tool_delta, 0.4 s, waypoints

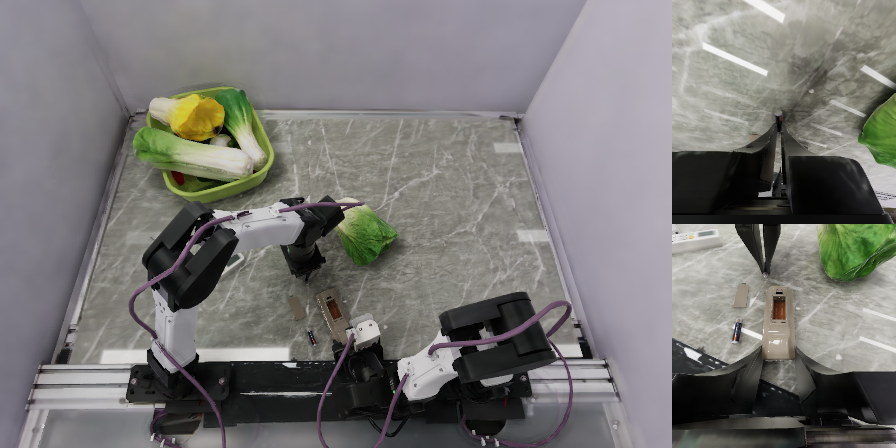R 49 951 283, -38 32 87, 92 0 40, 49. L -49 948 434, -10 98 18, 91 2 41, 9. Camera 969, 2 86 51, 100 -3 0

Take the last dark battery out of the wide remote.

R500500500499500500528 L500500500500500500512
